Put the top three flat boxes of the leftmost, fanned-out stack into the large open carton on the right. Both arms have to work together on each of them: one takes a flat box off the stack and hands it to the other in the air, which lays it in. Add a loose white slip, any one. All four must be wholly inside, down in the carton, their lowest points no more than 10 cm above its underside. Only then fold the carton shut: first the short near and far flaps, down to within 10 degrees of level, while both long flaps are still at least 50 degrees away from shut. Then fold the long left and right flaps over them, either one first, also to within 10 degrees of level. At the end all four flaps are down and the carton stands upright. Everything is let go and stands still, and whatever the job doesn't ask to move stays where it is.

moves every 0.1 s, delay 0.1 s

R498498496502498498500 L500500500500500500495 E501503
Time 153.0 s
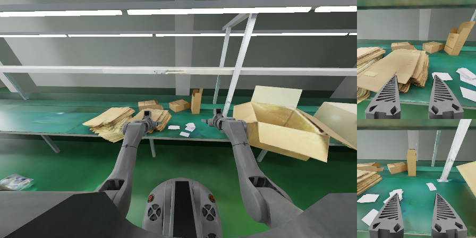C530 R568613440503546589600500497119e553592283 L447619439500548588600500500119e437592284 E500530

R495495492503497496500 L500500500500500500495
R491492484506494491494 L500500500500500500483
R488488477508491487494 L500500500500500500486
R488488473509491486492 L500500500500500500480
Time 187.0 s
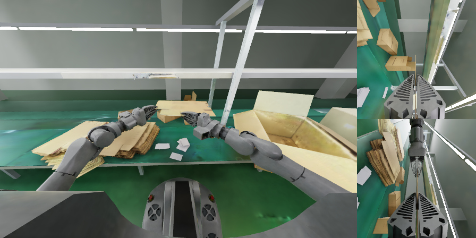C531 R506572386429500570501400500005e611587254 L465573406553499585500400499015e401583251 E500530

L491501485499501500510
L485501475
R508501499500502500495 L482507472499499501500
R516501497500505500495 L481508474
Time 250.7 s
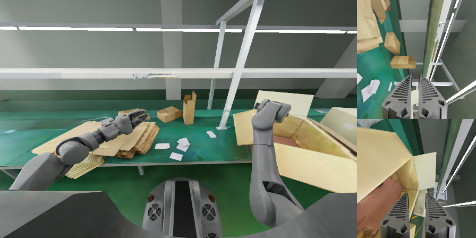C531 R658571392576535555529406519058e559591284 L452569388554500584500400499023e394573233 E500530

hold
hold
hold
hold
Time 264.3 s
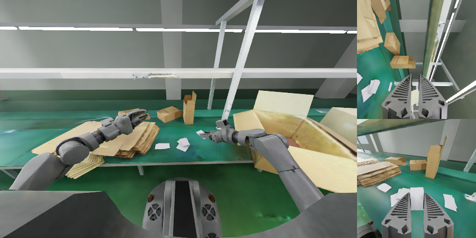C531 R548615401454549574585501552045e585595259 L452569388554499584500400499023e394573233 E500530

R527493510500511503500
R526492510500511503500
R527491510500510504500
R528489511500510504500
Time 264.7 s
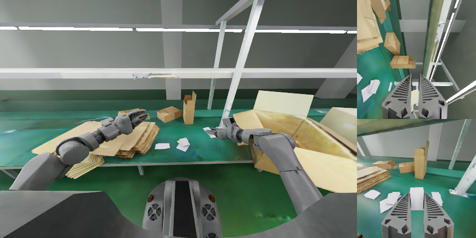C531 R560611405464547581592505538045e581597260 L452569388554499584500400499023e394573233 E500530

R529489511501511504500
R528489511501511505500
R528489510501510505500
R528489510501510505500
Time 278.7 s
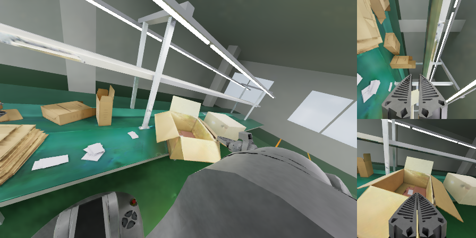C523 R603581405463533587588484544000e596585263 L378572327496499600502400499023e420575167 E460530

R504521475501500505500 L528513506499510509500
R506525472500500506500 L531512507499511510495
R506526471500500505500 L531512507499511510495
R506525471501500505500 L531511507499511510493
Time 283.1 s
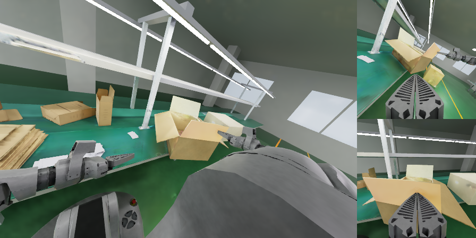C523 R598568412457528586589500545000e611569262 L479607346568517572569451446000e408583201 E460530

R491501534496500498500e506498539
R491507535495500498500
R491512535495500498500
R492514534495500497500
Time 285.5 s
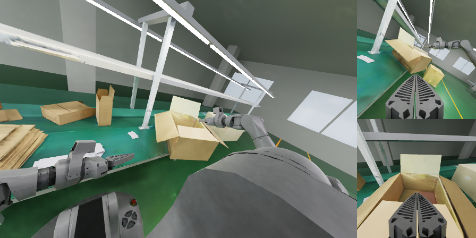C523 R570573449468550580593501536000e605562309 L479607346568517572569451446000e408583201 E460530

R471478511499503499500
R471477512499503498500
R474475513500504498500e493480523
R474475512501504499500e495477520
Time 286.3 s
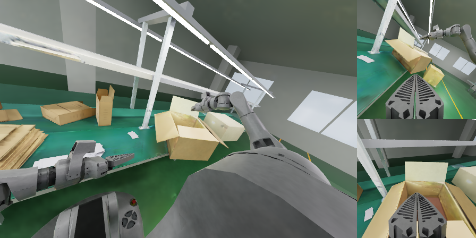C523 R546559457477554581596500527000e598547327 L479607346568517572569451446000e408583201 E460530

R480475513501504498500
R486480510501503498500
R490483508e493486510
R491487507501502499500e491494511
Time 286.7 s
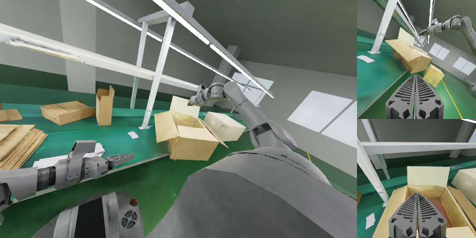C523 R539556460482556581597497524000e596538331 L479607346568517571569451446000e408583201 E460530

R491476507503502501500
R491475506503501501500
R493484505
R495481504
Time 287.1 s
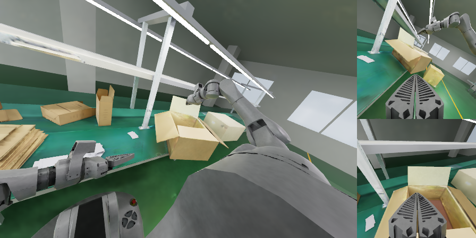C523 R535552462483555582598498522000e593536335 L479607346568517572569451446000e408583201 E460530

R496485503501501500500
R496492502e492501509
R495482503e491503509
R495488502
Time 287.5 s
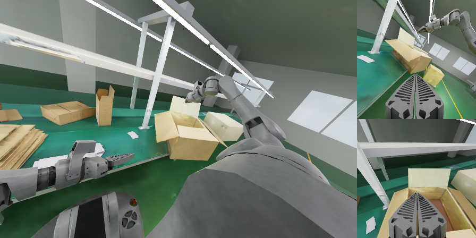C523 R533549463484555582598498521000e591536338 L479607346568517572569451446000e408583201 E460530

R498493502
R501495501e495504503
R502499500e496505503
hold
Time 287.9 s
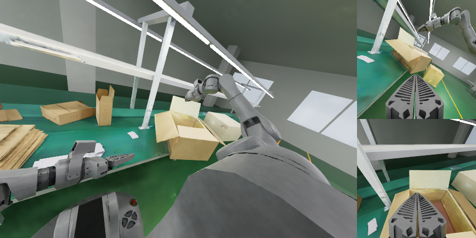C523 R532547463483554582598498521000e589537339 L479607346568517572569451446000e408583201 E460530

R503500501
R504500501
R503500501
hold
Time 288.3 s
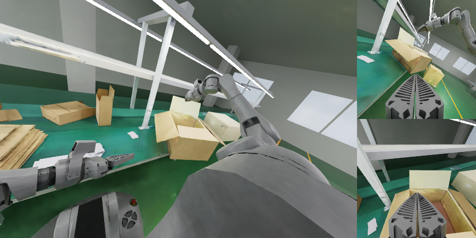C523 R532547463483554582598498521000e589538339 L479607346568517572569451446000e408583201 E460530

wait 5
B506496500
B510494500
B515492500
B518490500
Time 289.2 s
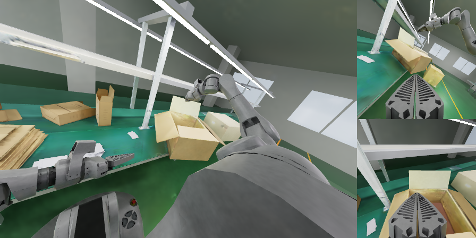C523 R533547464484554582598497521000e588538340 L478607347568517572569451446000e408583202 E460530

B519489500
B519489500
B519489500
B519489499
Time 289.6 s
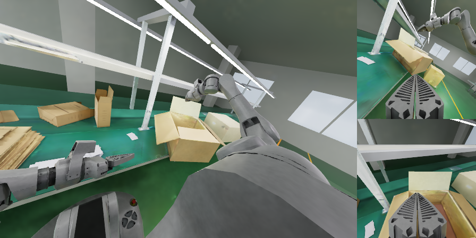C523 R530547465485554582598497520000e585537340 L475607348569517571568451446000e402582204 E460530

B519489499
B519489500
B519489500
B519489500
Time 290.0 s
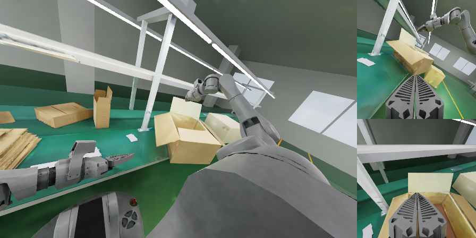C523 R534547463485554583598497519000e588537338 L478607347569517570568451445000e405583203 E460530

B519489500
B519489500
B519489500
B519489500
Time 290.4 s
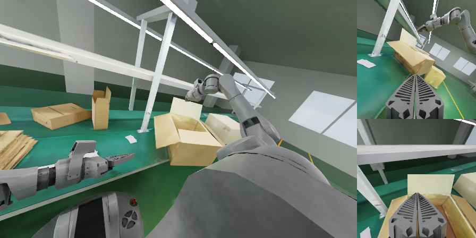C523 R531546464484554582598497521000e586537340 L476606347568517571569451446000e405582202 E460530

B519489499
B519489499
B519489500
B519489500
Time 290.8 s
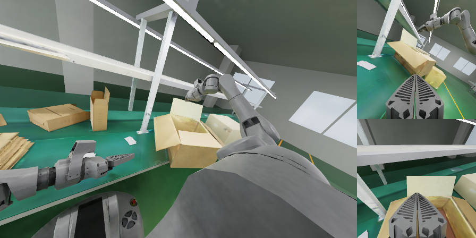C523 R531546463484554582598497521000e587536339 L477606346568517571569451446000e405582201 E460530

B520489499
B520489499
B520489500
B519489500
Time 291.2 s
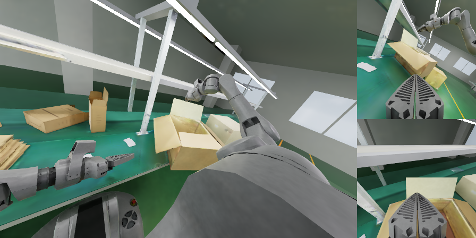C523 R530550465485554582598497520000e584541341 L474610349569517571568451446000e402586204 E460530

B519489500
B519489499
B519489499
B519489500
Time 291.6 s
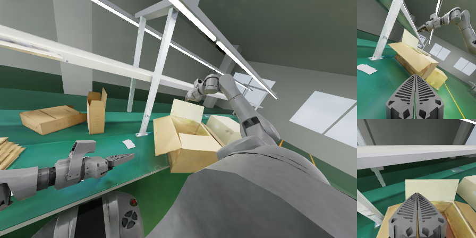C523 R533547464484554582598497521000e589537340 L479607347568517571569451446000e407583203 E460530

B519489500
B519489499
B519489500
B519489500
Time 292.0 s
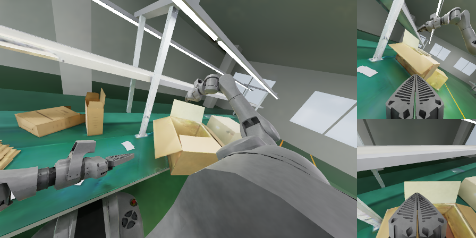C523 R533545463484554582598497521000e589535340 L479605346568517572569451447000e409581201 E460530

B519489499
B519489499
B519489500
B515491500
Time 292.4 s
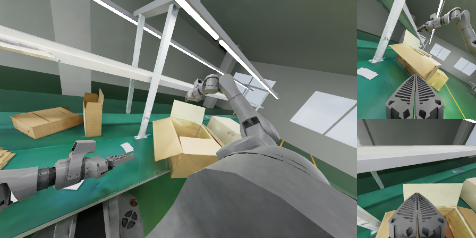C522 R535543467484554582598497521000e591533343 L481603350568517572569451447000e410578204 E460530

B511493500
B507496500
hold
hold
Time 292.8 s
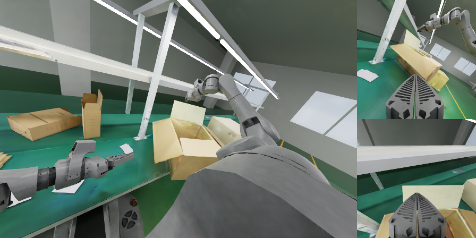C523 R534547461485554582598497520000e588538337 L479607345569517571568451446000e406583200 E460530

hold
hold
R499500505500501500500
R497501510
R494494522500501500500e471507520
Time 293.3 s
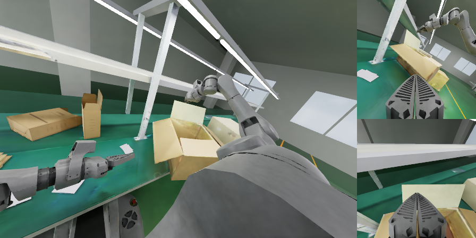C523 R534550463486555582598496519000e585538339 L479607344569517571568451446000e406583200 E460530

R491495530e459505526
R484489532500500501500
R485492532499501501500
R484491532
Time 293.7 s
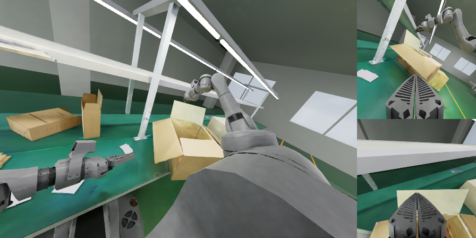C523 R533551476490558581598493516000e571539347 L479607344569517571568451446000e406583200 E460530

R485493532500500501500
R488500529
R488502526499500502500
R492507524e484487506
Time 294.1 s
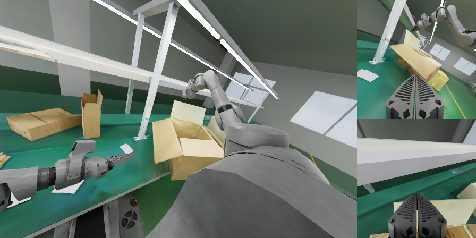C523 R530554488492559580598493516000e559534353 L479607344569517571568451446000e406583200 E460530

R492508522e489492504
R497508521
R496513518
R497513509
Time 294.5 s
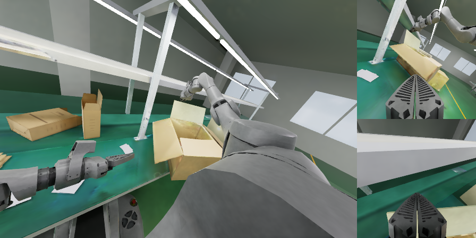C523 R528561496491559580599494516000e555532354 L479607344569517571568451446000e406583200 E460530

R498511501
R500513494
R503512491
R505507487
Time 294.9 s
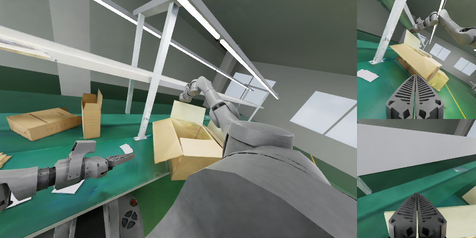C523 R528564494490558581599495516000e557536353 L479607344569517571568451446000e406583200 E460530

R506503483
R507503478
R508503476
R508505474
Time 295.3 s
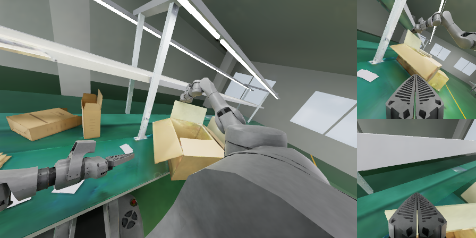C523 R530562487490557581599495515000e566539350 L479607344569517571568451446000e406583200 E460530

R509505473
R509508471
R509509471
R510512471
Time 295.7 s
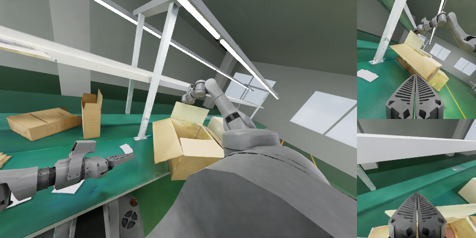C523 R532562476490558581599495516000e576541344 L479607344569517571568451446000e406583200 E460530

R510511475e523508483
R509510482e512511488
R503524481497499498500
R500519483
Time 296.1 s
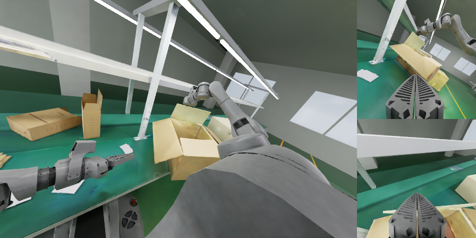C523 R535564468490558581599495516000e584543339 L479607344569517571568451446000e406583200 E460530

R503510488
R503508490e500514495
R502507492e494520498
R498518490
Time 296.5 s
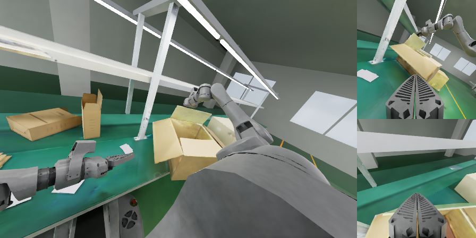C523 R536565464490558581599495515000e587545336 L479607344569517571568451446000e406583200 E460530

R499510492
R500507493e496513498
R500506493e495515498
R498508493
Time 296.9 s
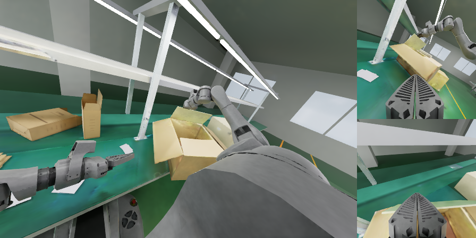C523 R537567462490558581599495516000e586549336 L479607344569517571568451446000e406583200 E460530

R499506496
R499503498
hold
hold
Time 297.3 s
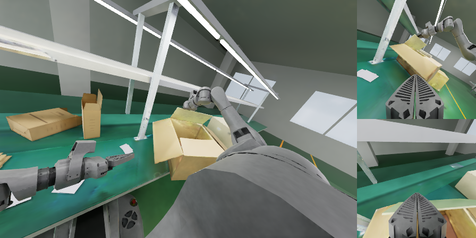C523 R537568461490559580599495516000e586551335 L479607344569517571568451446000e406583200 E460530

hold
R502503496
R505506492
R511516484500498500500
R515521478500497501500
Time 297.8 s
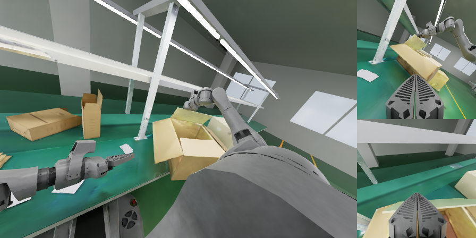C523 R539566459489556582599496516000e587554332 L479607344568517571568451446000e406583200 E460530

R516534473498496501500
R516534474499496501500
R517533475501496502500
R517532476502496503500e520526457
